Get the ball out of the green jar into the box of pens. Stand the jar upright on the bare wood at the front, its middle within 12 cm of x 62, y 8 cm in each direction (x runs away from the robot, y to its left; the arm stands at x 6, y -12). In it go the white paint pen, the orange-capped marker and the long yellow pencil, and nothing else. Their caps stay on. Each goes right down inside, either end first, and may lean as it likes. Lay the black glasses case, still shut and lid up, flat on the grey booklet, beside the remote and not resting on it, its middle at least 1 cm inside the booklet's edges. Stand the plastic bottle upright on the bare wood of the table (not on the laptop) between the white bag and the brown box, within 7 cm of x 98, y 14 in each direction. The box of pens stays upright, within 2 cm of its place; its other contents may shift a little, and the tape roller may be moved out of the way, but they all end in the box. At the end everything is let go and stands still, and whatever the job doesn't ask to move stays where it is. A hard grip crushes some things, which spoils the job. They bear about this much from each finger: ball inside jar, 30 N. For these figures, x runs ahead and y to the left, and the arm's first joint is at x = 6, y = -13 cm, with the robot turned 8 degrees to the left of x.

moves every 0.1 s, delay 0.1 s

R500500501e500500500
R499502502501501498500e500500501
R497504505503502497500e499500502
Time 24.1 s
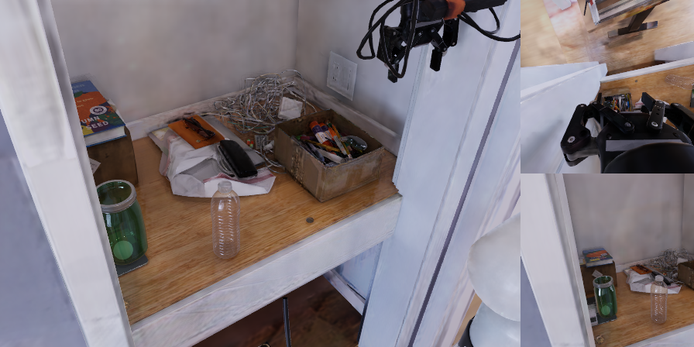C537 R571595449508600503406509466088e597516332

R495507508505504494500e499499504
R492509512508505492500e498499506
R488511514510506491500e497499507
R484513516512507490500e496499508
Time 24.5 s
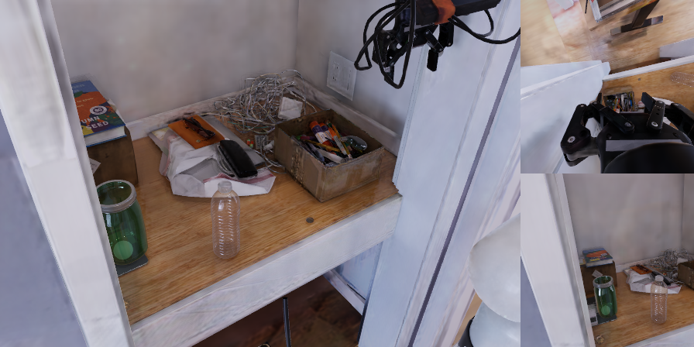C537 R570596451513599507406515469088e597516333

R480514518514507490500e495498509
R475514519516507490500e495498510
R469514519519506492500e494498510
R463514518520505494500e494499510
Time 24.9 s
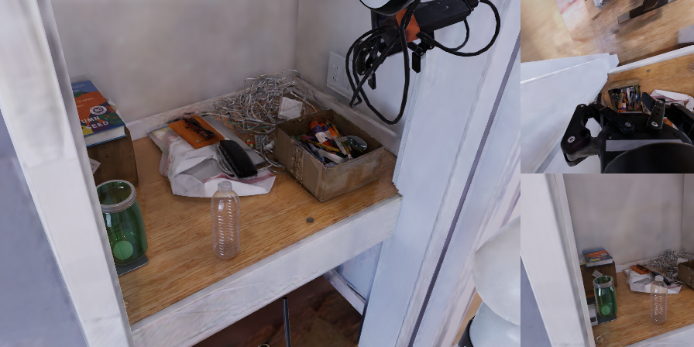C537 R564600456524595519406528478088e595516336

R457515515522503496500e493499510
R450515512522502498500e492499510
R443517507522500501500e491499510
R437518502522498504500e491499510
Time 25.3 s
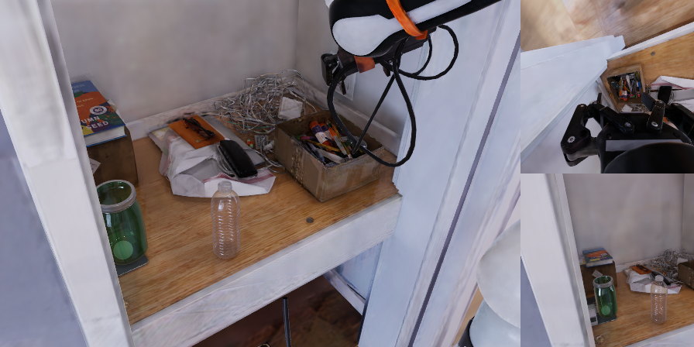C537 R550604461529588538408536487088e593515340

R433519495520496506500e490499510
R430521488519494509500e490499509
R428522480516492511500e490500508
R428524472514491513500e490500507
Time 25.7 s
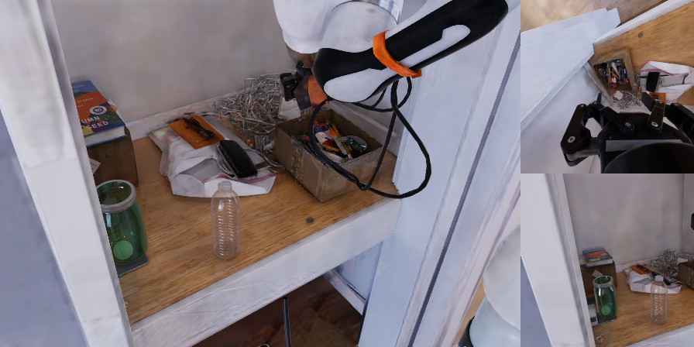C537 R529610460522579557406533490088e590515343

R430526465511490514500e490500507
R433527459508490515500e490500506
R438528454505489515500e490500505
R445528450502489514500e490500505
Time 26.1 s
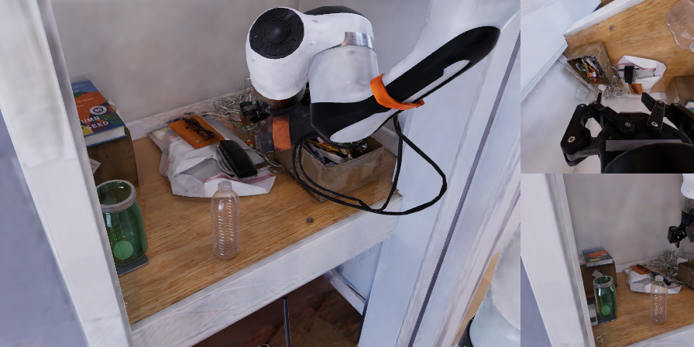C537 R507618450504573568404522482088e587515345

R452528449500490513500e491500504
R459526449498491512500e492500503
R465524452497491510500e492500503
R472521457497492509500e493500502
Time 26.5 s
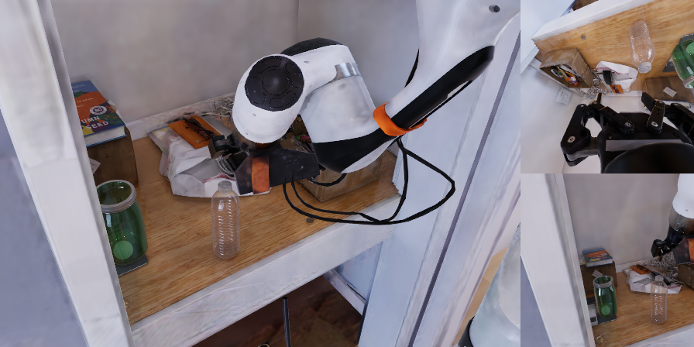C537 R492626435487573567405509471088e584515346

R479518463497494507500e495500501
R485514471497496506500e496500501
R491509480498497504500e498500500
R495505489499498503500e499500500
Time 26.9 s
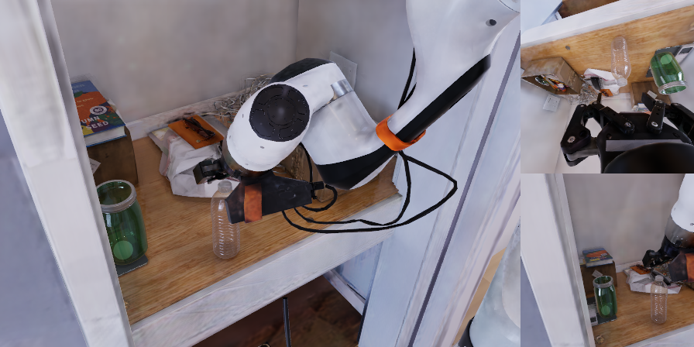C537 R485631424478574564406502465088e582515347

R498502495
R499501497
R500500498
R500500498
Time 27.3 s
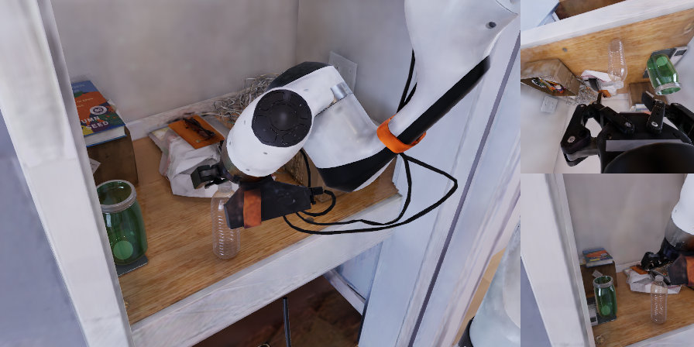C537 R484632422476574563407501464088e582515347

R500500498
hold
hold
hold
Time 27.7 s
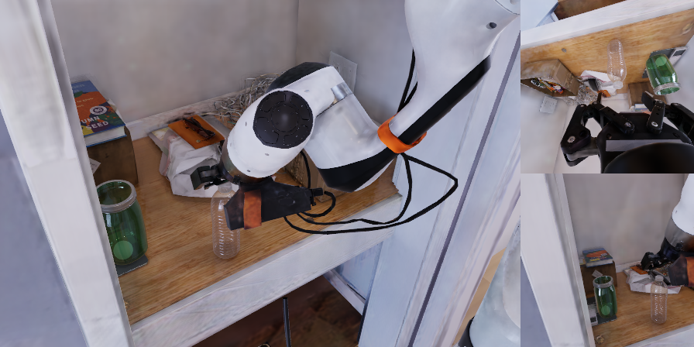C537 R484632422475574563407500464088e582515347

hold
hold
R498508506500500500480
R496516511500500500480
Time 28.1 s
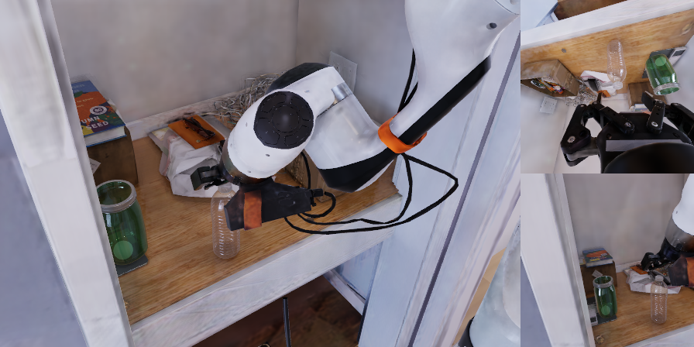C537 R484633422475574563407500464087e581515348

R494524516500500500467
R490528520499500500477
R487526521499501500482
R486522520499501500492
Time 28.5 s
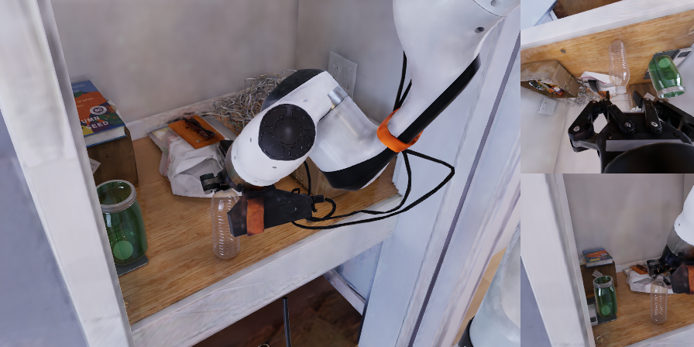C537 R485638424475573564407500464055e578516350

R487515516
R490509512
R492504509
R494501507
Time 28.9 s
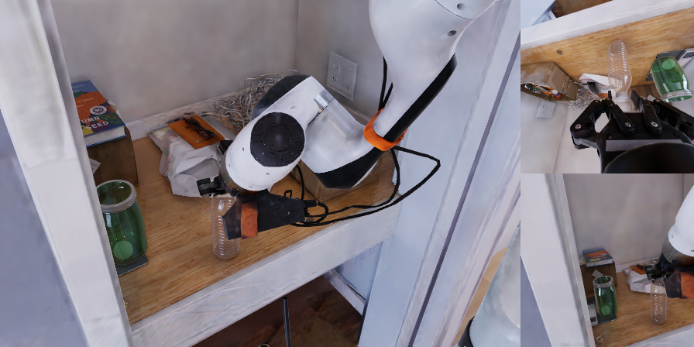C537 R483642427476573563407500464048e573517355

R495500507
R495500506
R496501506500499500460
R497502504500499500460
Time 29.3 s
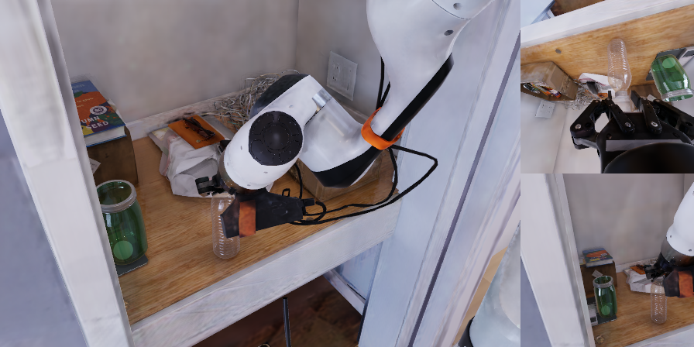C537 R482642428475573564407499464047e572517355

R498502502500500499460
R499501500499500500464
R499500499500500500471
R500501498499500499472
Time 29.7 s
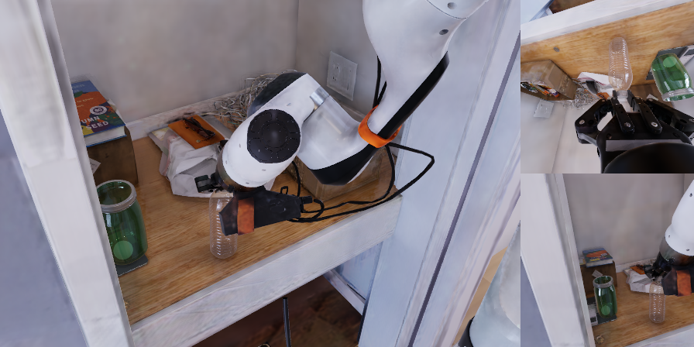C537 R481642429475573563407499464028e571517356

R501501498499500499473
R501501498
R501501498
R501501498
R501501498
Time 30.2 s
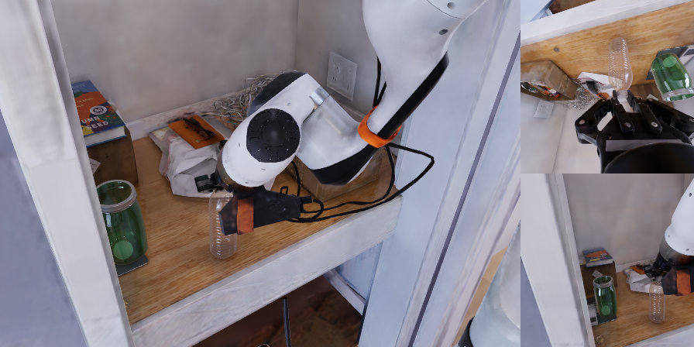C537 R481642429475573563407499464028e571517356

R500490500
R498479502
R497460505
R496442510
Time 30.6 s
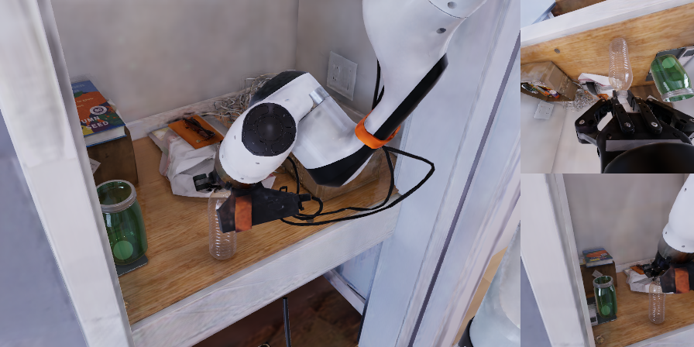C537 R480641429476575562407500464028e572517356

R499448509503499501490
R502462506504499501490
R506480502503500501490
R508492500
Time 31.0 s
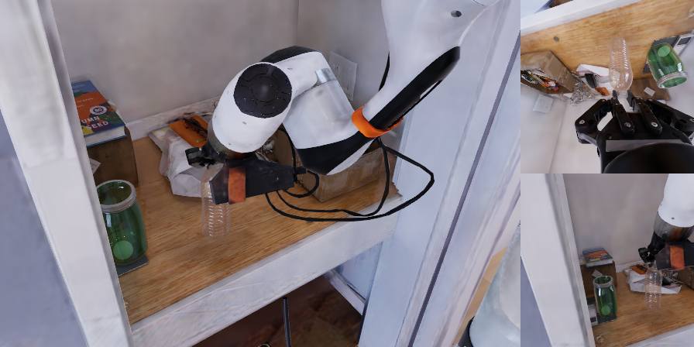C537 R478629432475574562407499464028e577516352

R508496499
R508496499
R507495499
R506494499
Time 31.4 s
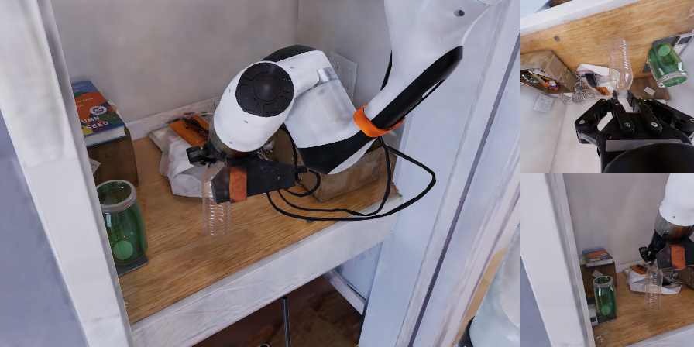C537 R479629432475574562407499464028e577516351

R504495500
R503497500
hold
hold
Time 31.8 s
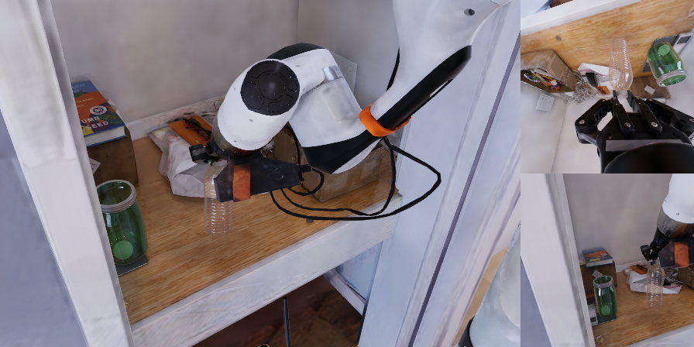C537 R480627431475574563407499464028e579515350

hold
R499501502
R499501501
R498501501
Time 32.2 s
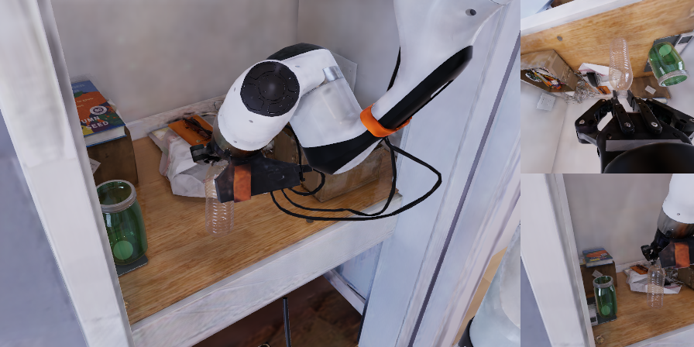C537 R480627431475574563407499464028e579515350

R498501501
R498501501
R498501501
R498501501
R490499512500497500490
R482498523500495500490
R473497534500493500490
R466498541499492500490
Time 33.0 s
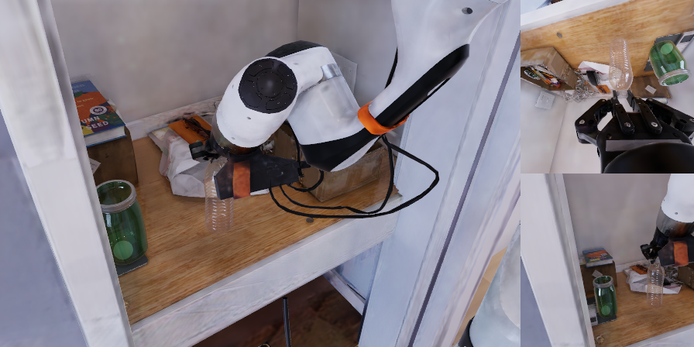C537 R479626434475573563407501463028e578516351

R463500544499491501490
R470503534498493501490
R470503533498493501490
R468502534498493501490
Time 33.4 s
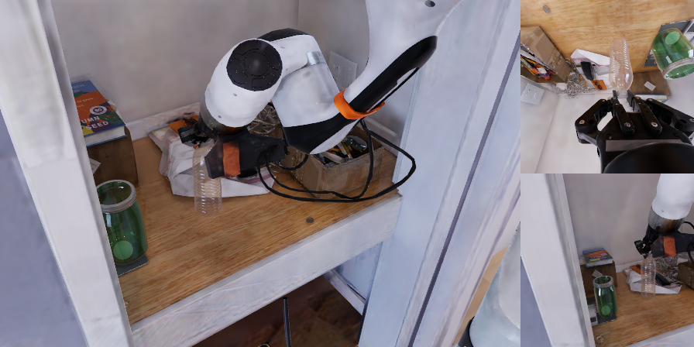C537 R472625445472573562410502457028e572518358

R465499538498492502490
R471500531498493502490
R470501533498493502490
R469501535498492502490
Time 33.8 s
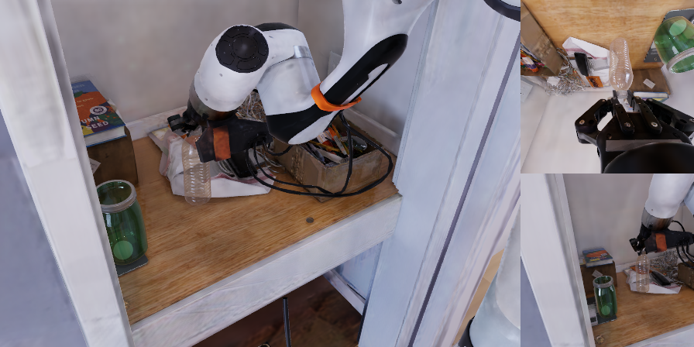C537 R465624454469573560413502452028e566520364

R465499540498492502490
R471500532499493502490
R469500533499493503490
R466500533499492503490
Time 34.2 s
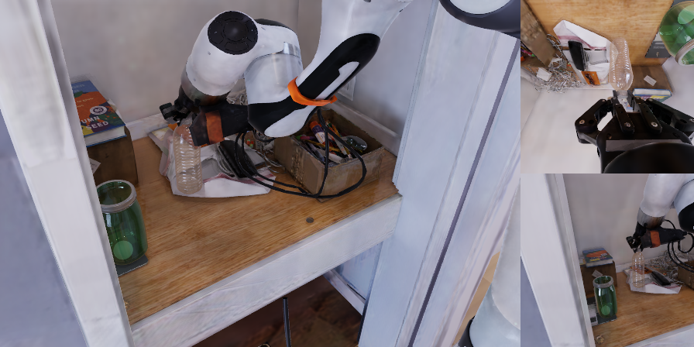C537 R459624463466574558416502446027e561524370

R463498538499492503490
R470498531499493503490
R468499533499493503490
R467500536499493503490
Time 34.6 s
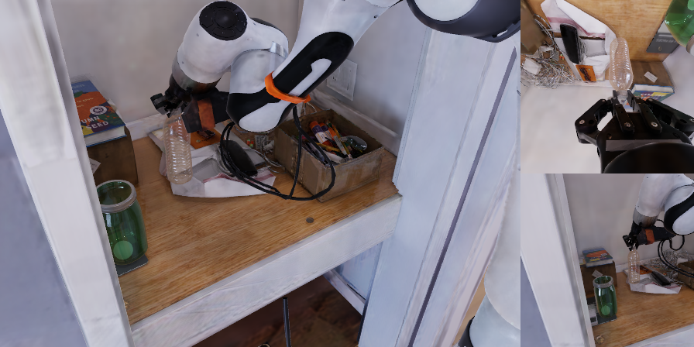C537 R452623472462574555419503441027e557528377

R463500541499493503490
R470500534499495503490
R469503535499495503490
R468505537499495503490
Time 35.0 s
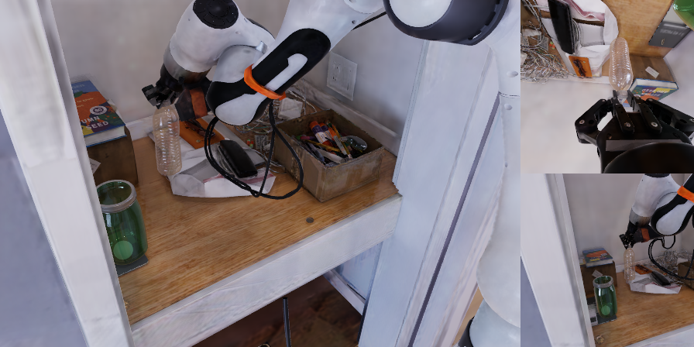C537 R445623481458574552423502436027e555534385

R465505541499495502490
R471504535499497502490
R470505537499497503490
R468506538499497503490
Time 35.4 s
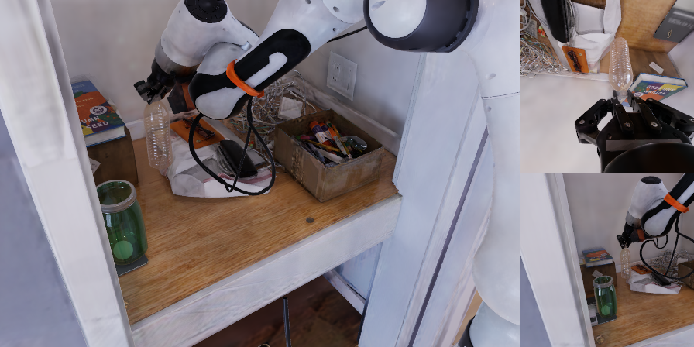C537 R438625489456574550427502432027e552542393

R465507543499496503490
R472505536499497503490
R471506538498497503490
R470507541498497503490
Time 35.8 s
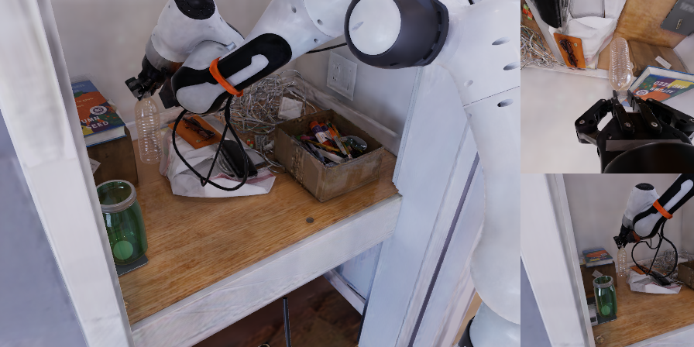C537 R430627497454574548430503429027e548552400

R466506545498497503490
R473504538499498504490
R475512538499498504490
R478518535499499504490
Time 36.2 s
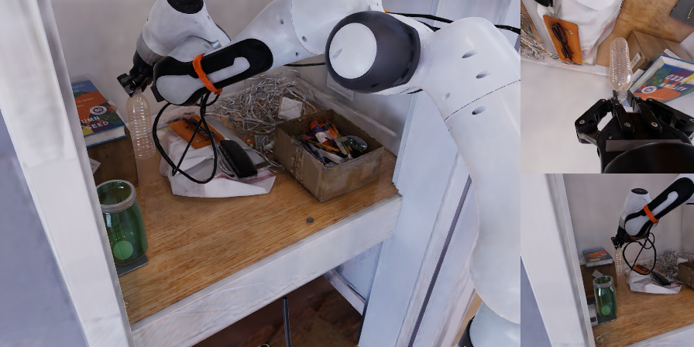C537 R423629506452575546433503426027e543566405

R478520533499499504490
R483515527499500504490
R489515521500501504490
R496514517500502504490
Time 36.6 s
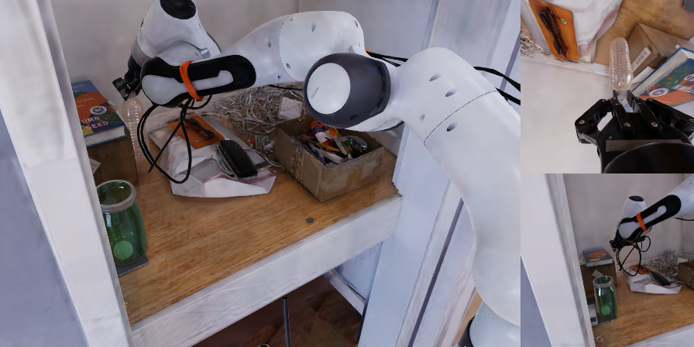C537 R418635511451575544435502424027e537581406

R500513514500502504490
R502511512499502504490
R502508510499502503490
R501506509499501504490
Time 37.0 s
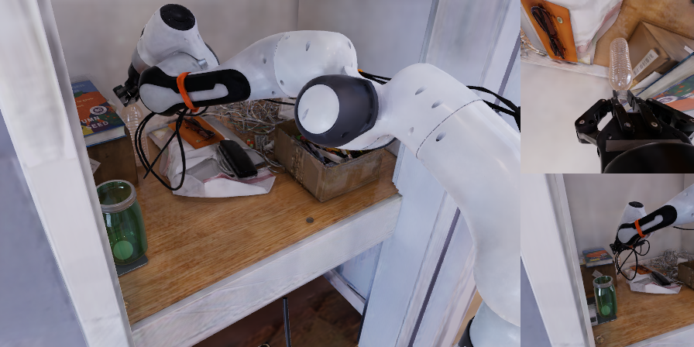C537 R417640513451575544435502424027e535588406

R501506508500501503490
R501507508500501503490
R501505508500501503490
R501502509500502504490
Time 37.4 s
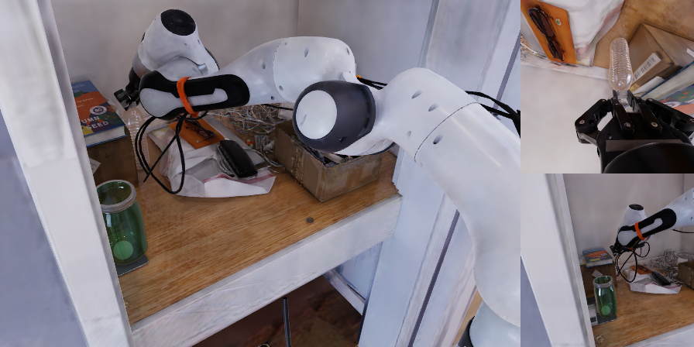C537 R417642513451575544435502424027e534590406

R502502508499502504490
R502502508499502503490
R503502508499502503490
R503502508499502503490
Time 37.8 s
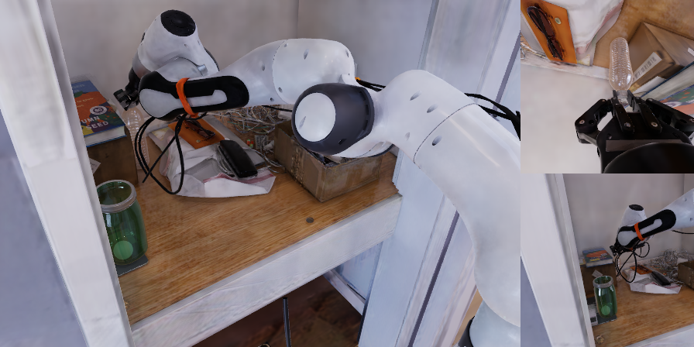C537 R416642513451575544435502424027e534592405

R503502507499501503490
R502502505
R501502503
R501502501
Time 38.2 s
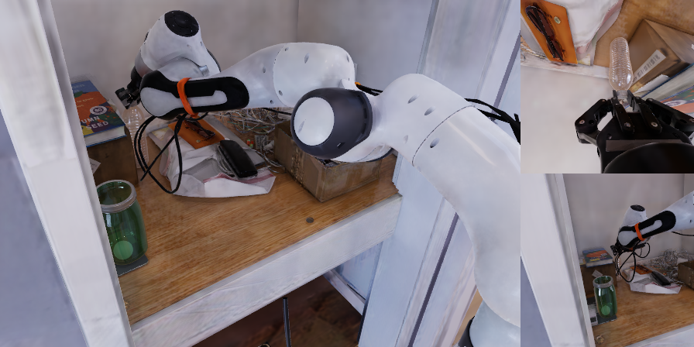C537 R417642515449574544434500425027e534593405

R501502500
R500502499
R500502499
R500502499
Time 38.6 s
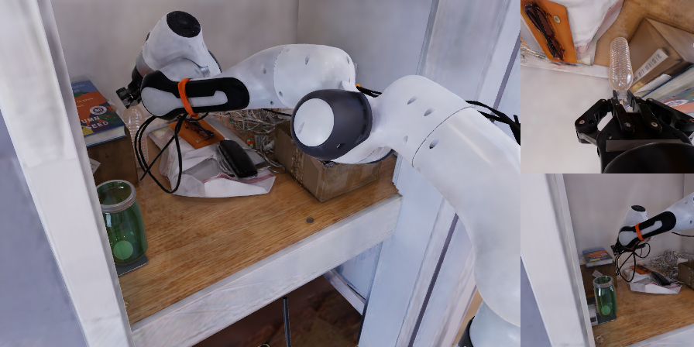C537 R417642515449574544434499425027e534594405

R500502499
R501502499
R501502499
R501502499
R501502499
R501502499500500499524
R501502499500500499524
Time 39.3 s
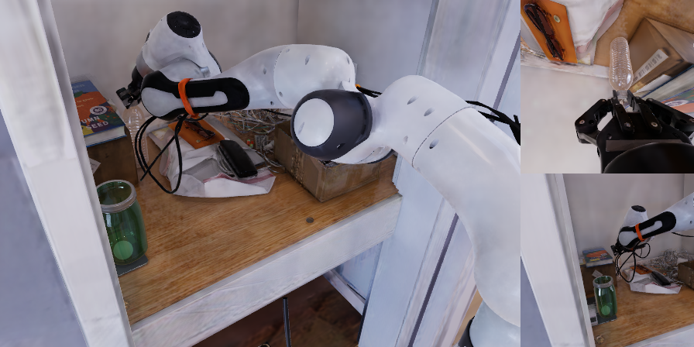C537 R417642515449573544434499425027e534594405

R501502498500500499524
R500499499500500500516
R499492502501501500508
R499488502
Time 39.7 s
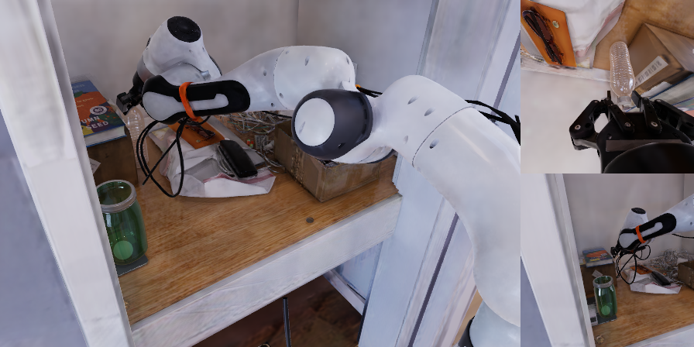C537 R417646514449574543434499424051e534594406

R499489502
R499490502
R499494501
R500498500
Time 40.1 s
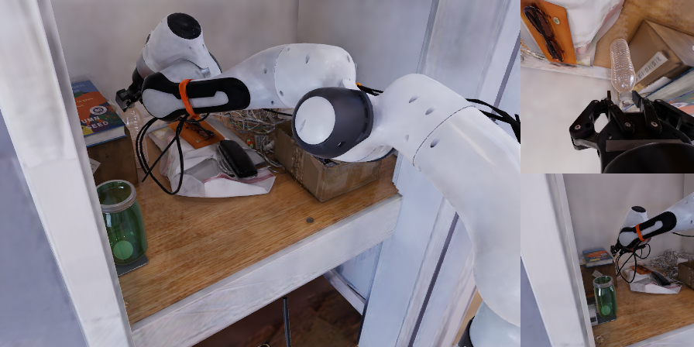C537 R417643515449574544434499424051e534594406

hold
hold
R505494497
R509487494
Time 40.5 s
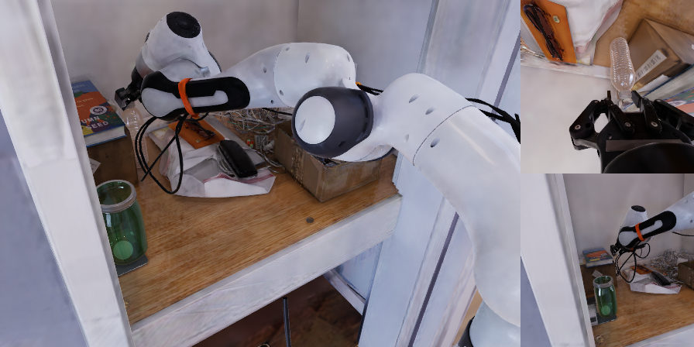C537 R417642515449574544434500425051e534592406

R516476487
R523468482
R532469473499500499500
R538474464499502499500
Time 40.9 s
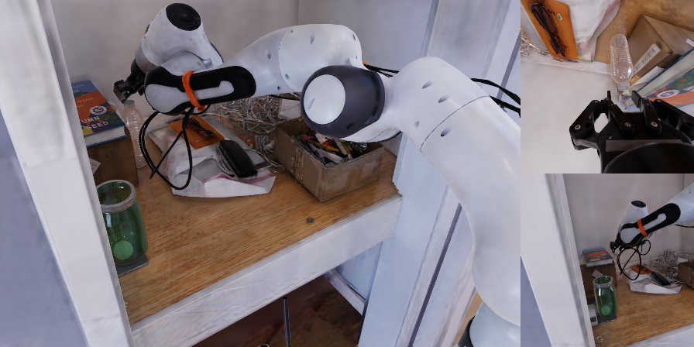C537 R418635514448572546433500426051e538583407

R538484462
R540495454499503499490
R542499450499504500490
R543499446500505501491
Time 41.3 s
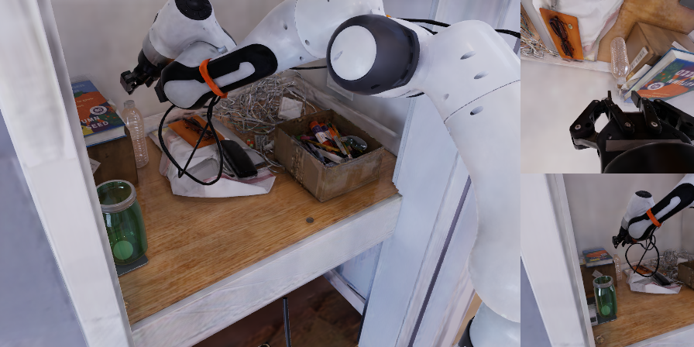C537 R426628508449571549431500428045e546564406

R536499454500504500500
R535496452500504500494
R534493449500504501494
R534492445500504502494
